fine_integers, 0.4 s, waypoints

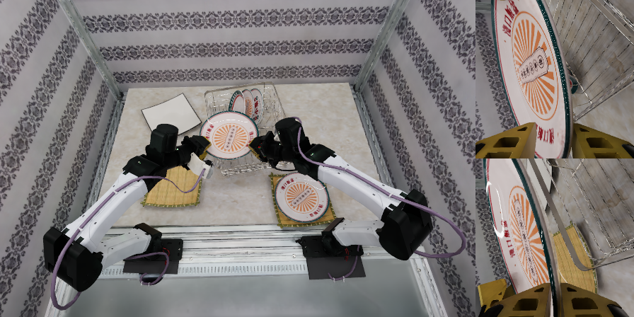R 271 -41 221, 49 68 -55, -31 -46 -84, 4. L 270 107 230, 58 -62 -53, -36 39 -85, 22. Camera -196 -2 939, 51 1 -86, -2 -100 -2
27077,-4094,22137,-20765,6516,-3698,414,27046,10678,23001,-9042,23050,-12688,2229

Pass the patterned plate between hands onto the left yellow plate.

26310,-1052,23068,-20891,7013,-3706,0,24917,16456,28592,-9690,22146,-12740,2294
